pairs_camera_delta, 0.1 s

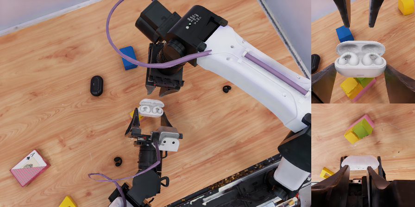R 0 -36 632, -26 21 94, 96 15 23, 27. L -14 28 664, 7 -96 26, 96 13 24, 68. Camera 755, 0 -26 -96

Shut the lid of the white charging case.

R: position x=+1 y=-6 z=+10 rotation rx=-3.9 ry=-1.2 rz=-2.5 grip=+1 | L: grip=-13
